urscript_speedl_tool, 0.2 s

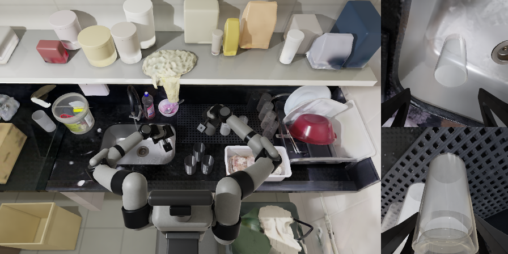R 122 1102 708, 10 97 20, -75 -6 66, 58. L -162 1206 670, 3 96 28, -90 14 -41, 76. Camera 1235, 0 85 52, 100 0 0

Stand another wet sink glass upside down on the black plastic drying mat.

speedl(in_tool([0.000, 0.010, 0.056, 0.18, -0.20, -0.07]), a=5) # right
rq_move(207) # right
speedl(in_tool([-0.029, 0.017, 0.086, -0.43, -0.31, 0.11]), a=5) # left
rq_move(35) # left
